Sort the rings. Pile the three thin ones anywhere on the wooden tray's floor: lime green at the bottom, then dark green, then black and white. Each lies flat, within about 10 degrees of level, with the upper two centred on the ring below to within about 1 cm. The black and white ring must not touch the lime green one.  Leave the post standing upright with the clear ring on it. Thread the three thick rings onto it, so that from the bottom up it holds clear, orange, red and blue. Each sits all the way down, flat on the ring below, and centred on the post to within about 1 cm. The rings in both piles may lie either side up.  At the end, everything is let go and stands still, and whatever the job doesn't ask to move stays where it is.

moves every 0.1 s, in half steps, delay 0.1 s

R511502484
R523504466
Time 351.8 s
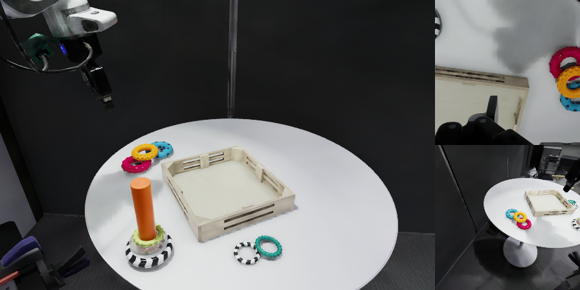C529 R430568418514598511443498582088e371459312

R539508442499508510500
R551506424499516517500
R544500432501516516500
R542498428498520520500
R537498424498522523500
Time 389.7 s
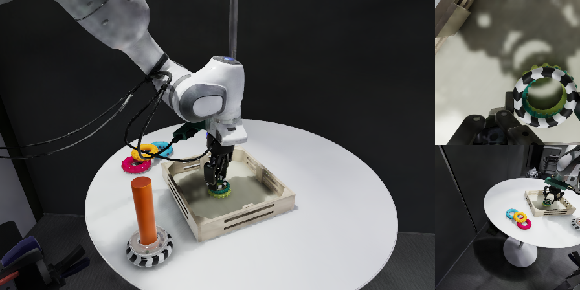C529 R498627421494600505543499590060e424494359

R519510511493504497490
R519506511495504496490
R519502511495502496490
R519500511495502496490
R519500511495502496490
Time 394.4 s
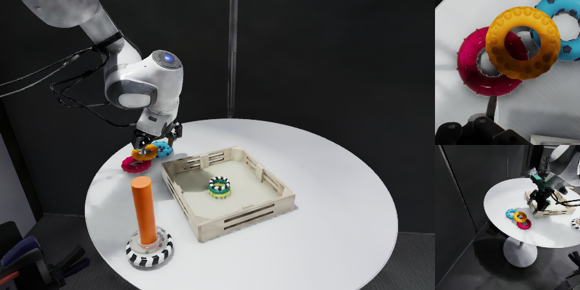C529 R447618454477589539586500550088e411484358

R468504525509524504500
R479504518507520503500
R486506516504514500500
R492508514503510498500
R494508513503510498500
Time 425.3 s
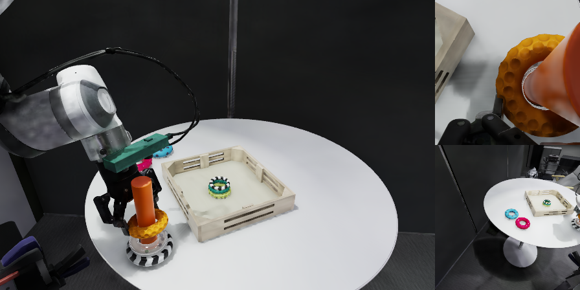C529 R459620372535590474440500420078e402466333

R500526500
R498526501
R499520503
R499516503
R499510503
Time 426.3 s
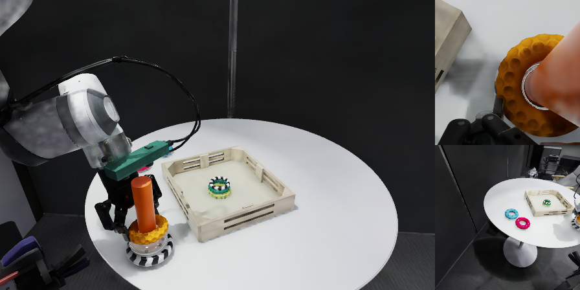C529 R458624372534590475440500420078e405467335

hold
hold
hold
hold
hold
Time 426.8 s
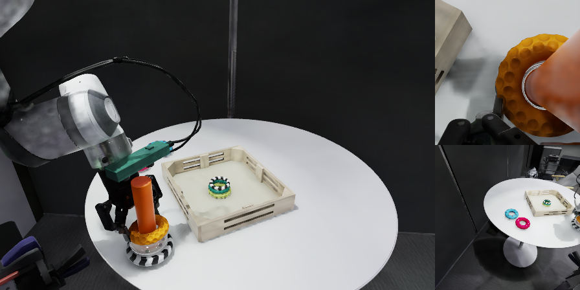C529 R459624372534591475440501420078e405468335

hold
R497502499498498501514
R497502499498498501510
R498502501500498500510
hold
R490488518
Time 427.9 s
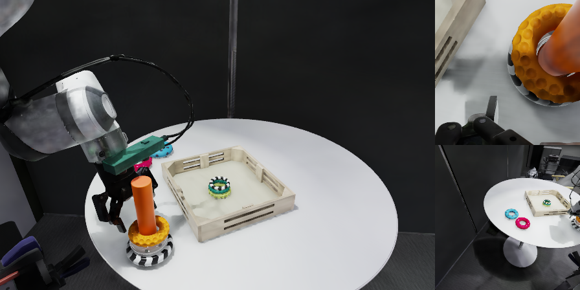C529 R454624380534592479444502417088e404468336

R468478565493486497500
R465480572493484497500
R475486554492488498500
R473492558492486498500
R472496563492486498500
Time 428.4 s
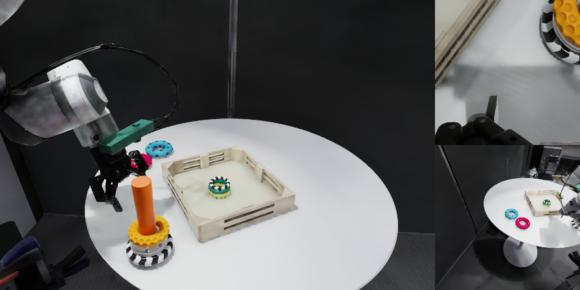C529 R448621394537592483452503412088e402468339

R467498575492484498500
R474498559492488498500
R473500565493486500500
R472502568493486500500
R471502578492484498500
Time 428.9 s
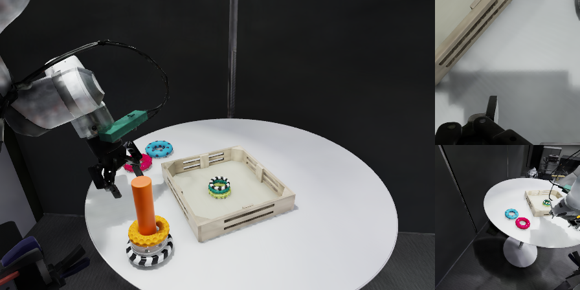C529 R442621409538591487462503408088e402471345

R475502561492488498500
R473502565492486498500
R471502570492486498500
R470502579492484498500
R476502563492488498500
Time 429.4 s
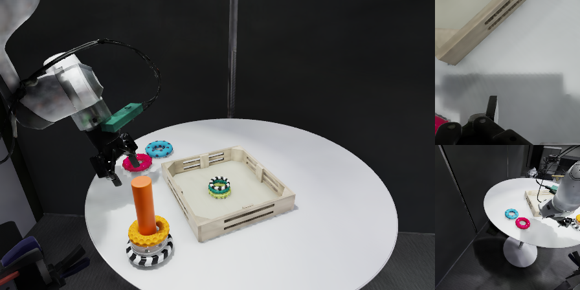C529 R438622421540591491471503405088e403474350

R473504565492486498500
R471506570492484498500
R468506580492482498500
R475504561492488498500
R474506564492486498500
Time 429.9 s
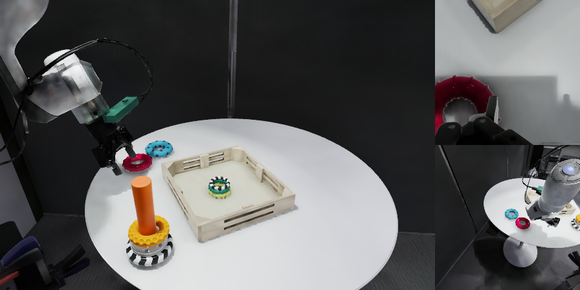C529 R432623435540591495480503402088e404479356

R473508569492486498500
R474508567493486497500
R474510567493486497500
R474512559492486495500
R478510552492488495500
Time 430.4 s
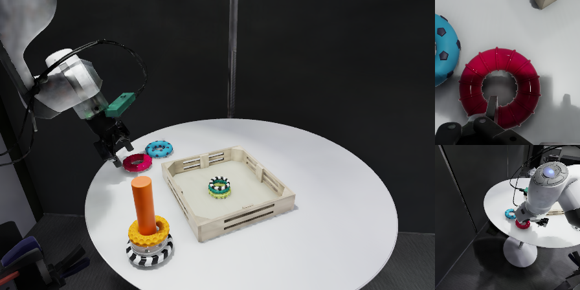C529 R427625449540592499489503401088e404485363

R484508539492490495500
R489506531492492495500
R492506524492494495500
R492504521492496495500
R491504520494496494500
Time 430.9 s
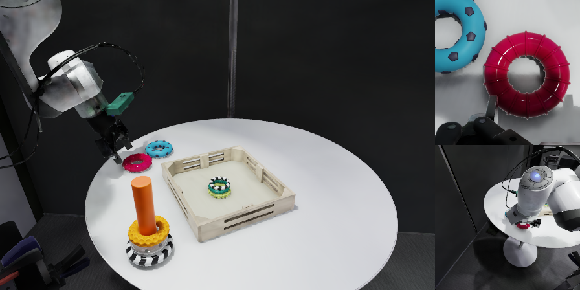C529 R425627455540592500493503400088e404489367

R490502518494496494500
R490506514494498494500
R492508510494498494500
R493506507494498494500
R496502505494498494500
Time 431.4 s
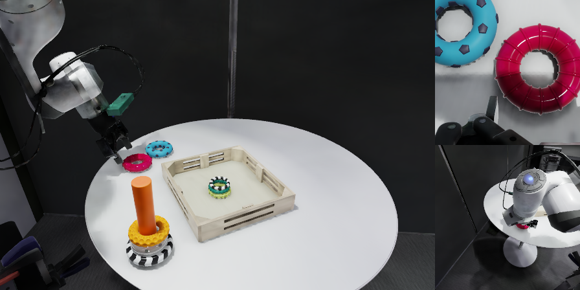C529 R424628458540592500494503400088e405491369

R498498501494498494500
R499496498494498494500
R499494498493498493500
R498494497493498493500
R497494499494498494500
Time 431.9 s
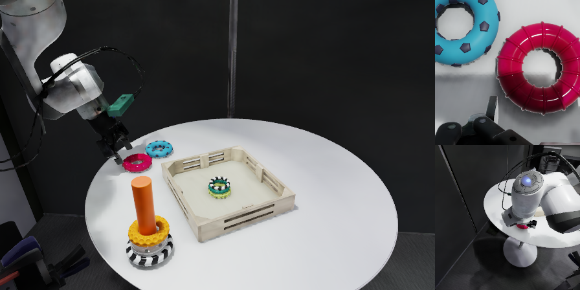C529 R424629459540591499494502400088e405492370

R497496499
hold
R505500497
R505502497
hold
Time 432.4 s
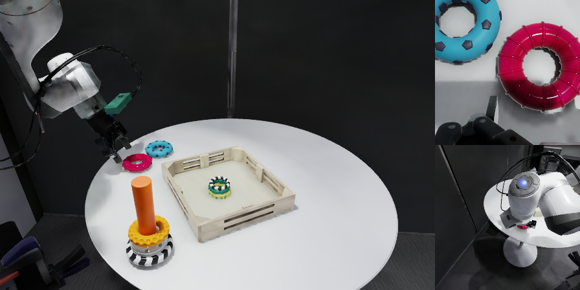C529 R424628459543590498495500400088e403492370

hold
R496500500
R496500500
R497512499
R499526498
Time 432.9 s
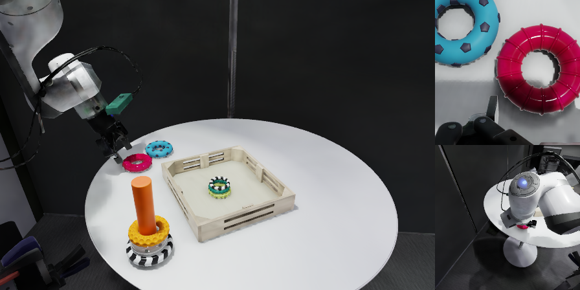C529 R424629458543590497495500400088e403493371

R501536497
R502540499
R500530504
R501524509
R500520512507500500500
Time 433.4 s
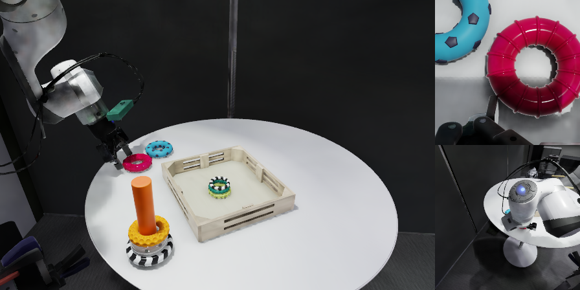C529 R424634457542591495494497400087e404495372

R506516513507500500500
R509514511507500500500
R514510510507500500500
R515508509507500500500
R514504510507500500500
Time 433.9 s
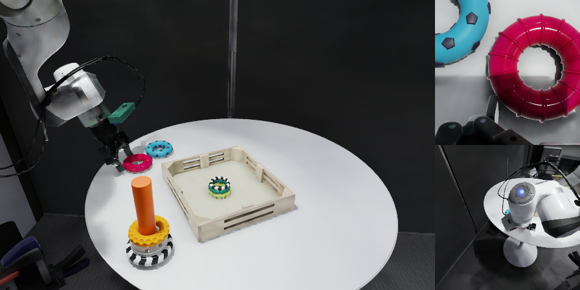C529 R425636457542591494494497400088e404496373

R514504510507498500500
R509504511507498500500
R505504508507498500500
R503504508507498500500
R503504508506498501500
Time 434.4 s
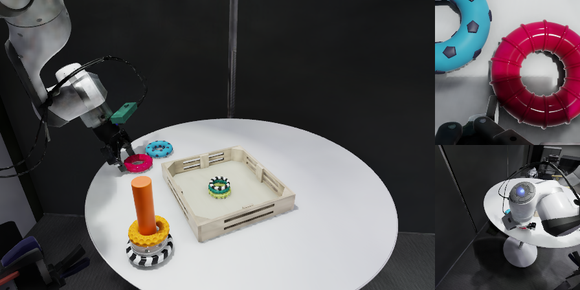C529 R427636457542590495494497400088e404497373

R503504508506498501500
R503504505
R504504502
hold
hold
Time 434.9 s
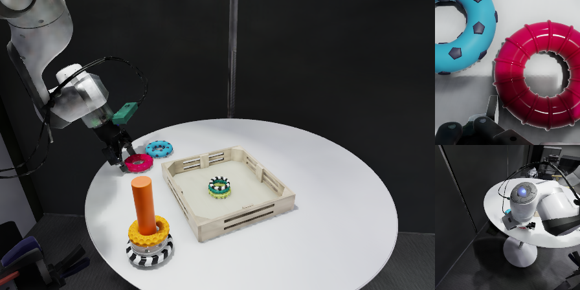C529 R428636458542591497495500400088e405497373

R496500498
R494498499
R494498499
R496498498
R496498498
R498498497
R498498497
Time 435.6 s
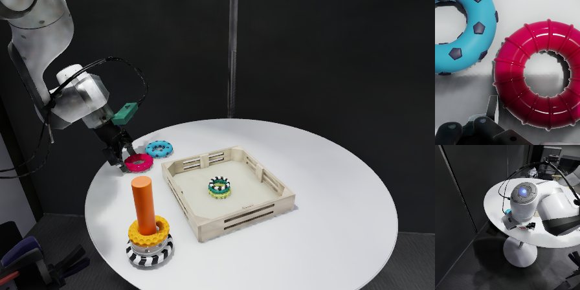C529 R427636458542591498495500400088e405497373

R500498496
R500498496
R500498496
R506498494
R510498494
R508496495
R508496497
R503496498
R502496499
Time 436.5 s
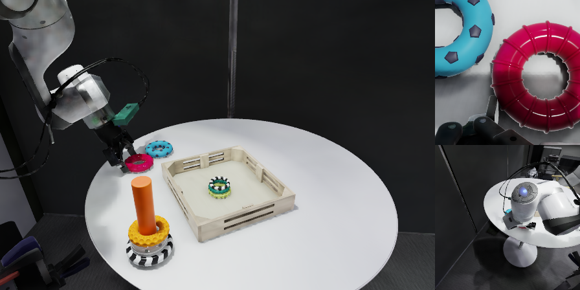C529 R428637458542591497494500400088e406497373

R502496499
R502496499
R502496499
hold
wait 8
R500502500500500500487
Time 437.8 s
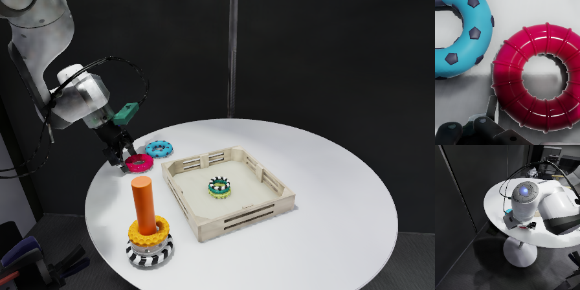C529 R428636457542591497494500400088e406496372

R500502500500500500487
R500502500500500500489
R498502501500500500489
R498502501500500500489
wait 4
R502482496
R504464491
R509438473500502500490
R513418454500504500490
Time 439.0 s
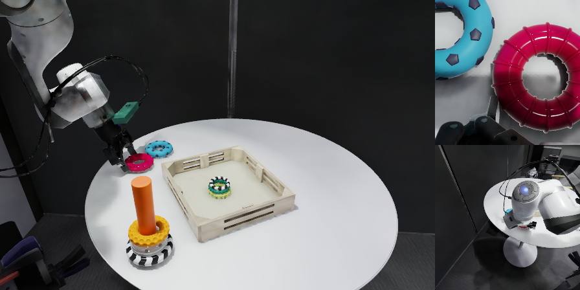C529 R429634457543590498495500400086e405493370

R521402425501508502490
R525392401499510503490
R527390383499512503490
R527390371499512503490
R528394366501510502490
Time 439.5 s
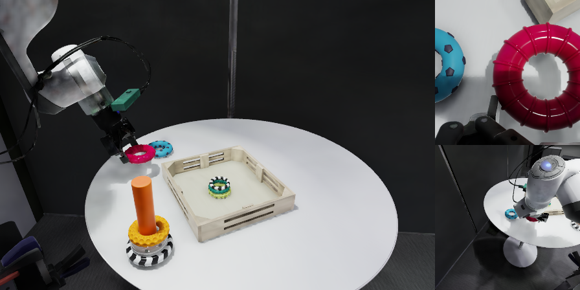C529 R434619445542591496490500400086e404482359

R526398362500510500490
R528402361500510500490
R528404361501510502490
R523414376501510502490
R520424390503508501490
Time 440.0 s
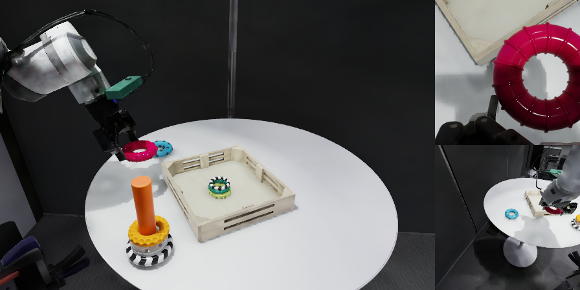C529 R442602420541591492483499401086e394466339

R518432401502508499490
R509450432
R512452438
R516452435504506502490
R522448427504506502490
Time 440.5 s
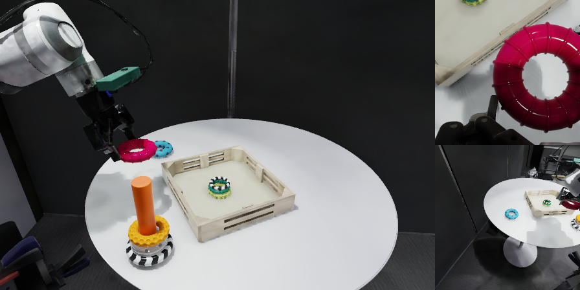C529 R444594406542590490480498402086e384461326

R518456443506506501490
R519456440504504500490
R517456434504506500490
R522454427503506501490
R527452419503506501490
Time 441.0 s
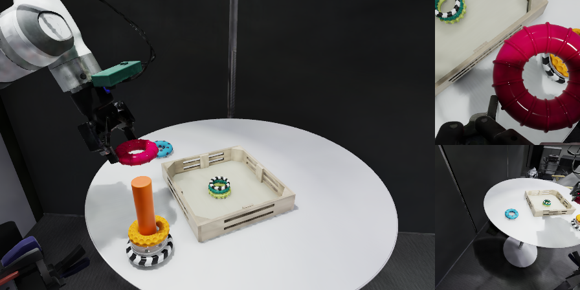C529 R448588394541591489477499403086e376459317

R527454416503506501490
R520460428503506501490
R517470434503506501490
R513478442503506501490
R513484449
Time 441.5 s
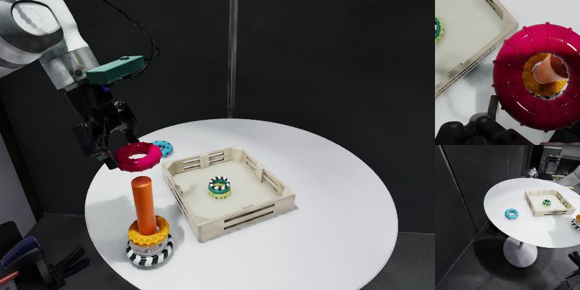C529 R453582379541590488474499404086e368460307

R510488463
R509496473
R508500483
R509504487
R511506491
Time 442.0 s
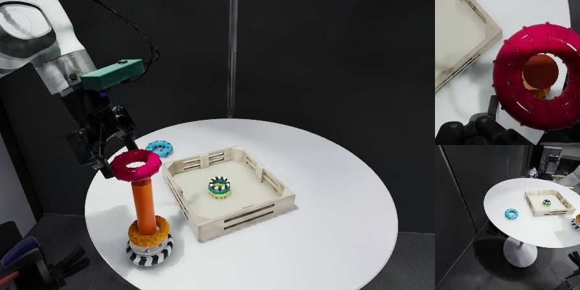C529 R454583373540591487472499404086e365460303

R512504492
R512504497
R513506499
R513506501
R512502504
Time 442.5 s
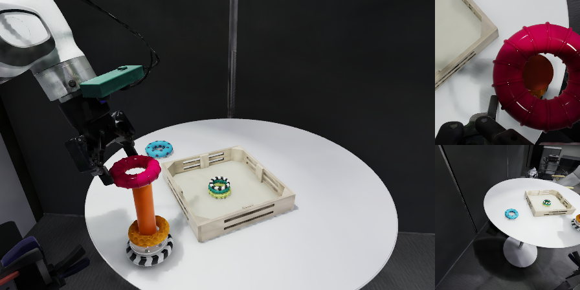C529 R454585371540591488473499404086e365460303

R513500506
R512498507
R513498509
R512498507
R512498507
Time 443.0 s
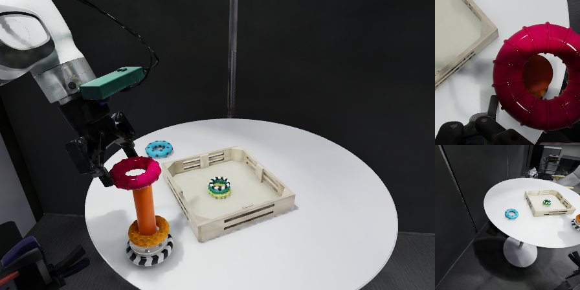C529 R454585371540591488473500404086e365460304

R510498505
R509498506
R506498506
R503498505
hold
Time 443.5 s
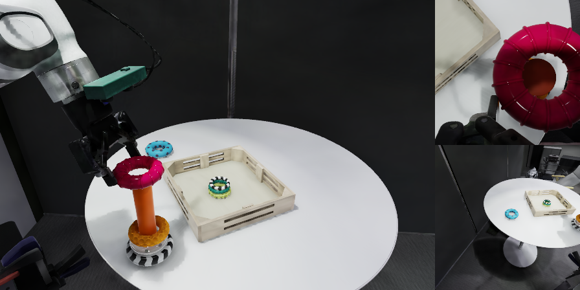C529 R455585371540591489473500404086e366460304

hold
hold
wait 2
R501506502
R505514504
R505524504
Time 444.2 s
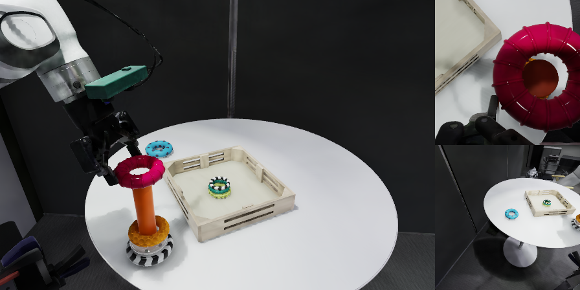C529 R456585371540591488472500404086e367460305

R503530505
R503540505
R500546504
R499552506
R497558507
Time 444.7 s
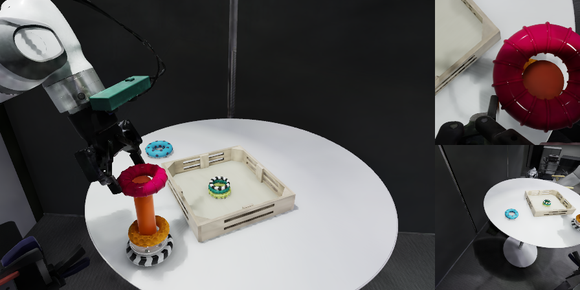C529 R457591371541591488472500404086e372459310

R495566508
R495572508
R495580508
R496578509
R498562511
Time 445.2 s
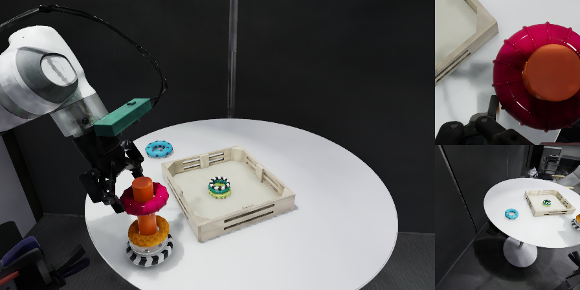C529 R457603370542590488472500404086e381460317

R499554513
R499544513
R499540513
R496530512
R495526510
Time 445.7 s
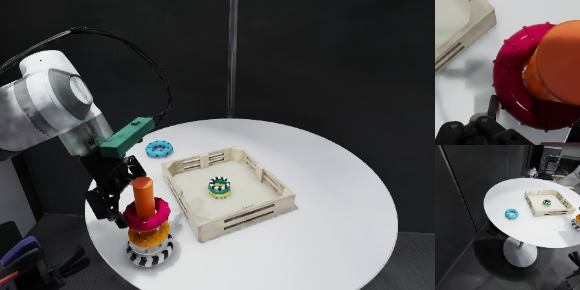C529 R457611370541590487472499404086e391461323

R495522510
R495520508
R495518508
R495518508
R495518508
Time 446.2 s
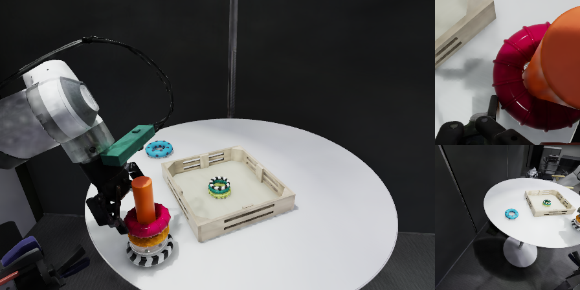C529 R456616371541590487472499404086e396462325

R495512508
R497508507
R497504507
R497500507
R496498505
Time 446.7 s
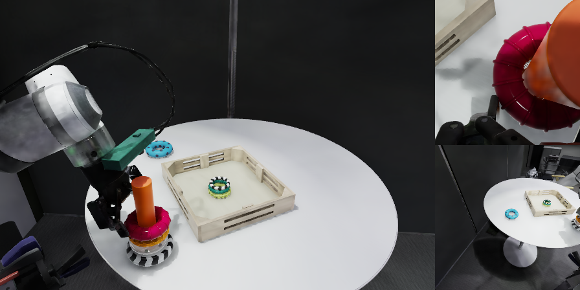C529 R456618371540591487472499404086e398463326

R496498505
R496498505
R498498504
R497498502
hold
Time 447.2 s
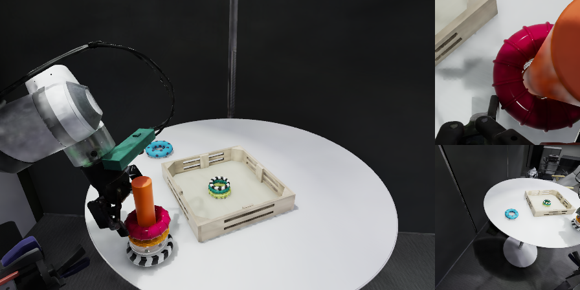C529 R456618371540591488472500404086e398463326

hold
hold
hold
R499498498500500500514
hold
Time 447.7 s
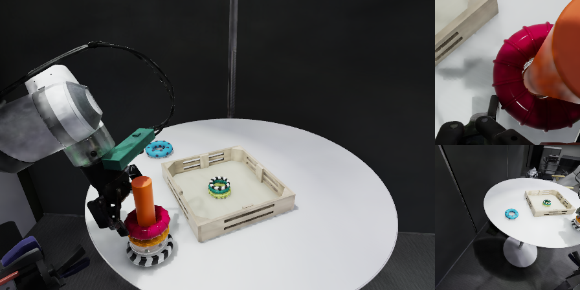C529 R456618372540591488472500404086e398463326

R497498499
hold
R489492512
R478484526
R471482552
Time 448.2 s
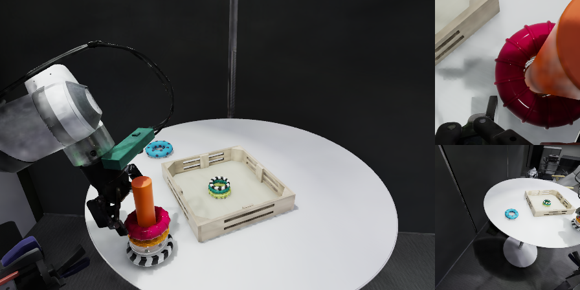C529 R455617373540591489472500404088e398463327

R467482571497496499500
R477486560496494498500
R484492567493492497500
R489498571492492498500
R488502581493492500500
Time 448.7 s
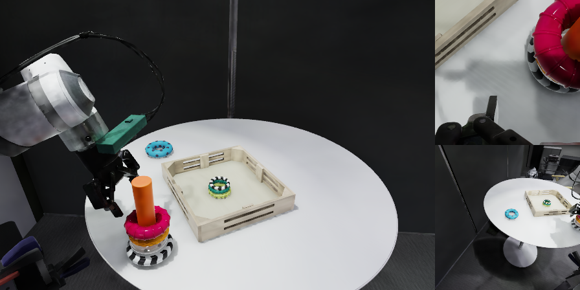C529 R449614386541591493475504403088e396463329

R484510591491492501500
R485516595492492503500
R486522597490492504500
R490522570490494504500
R492524569490494504500
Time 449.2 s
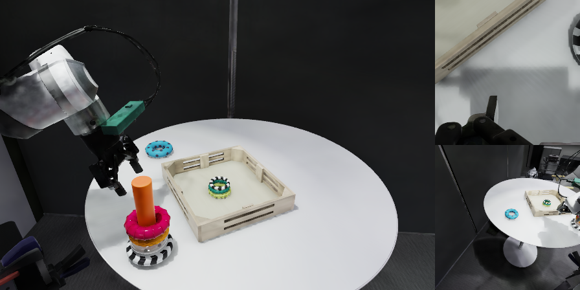C529 R447613401542591495480504402088e398465334

R491524575489494502500
R489524587489494502500
R489522569491494501500
R490524573490494504500
R491526575490494504500
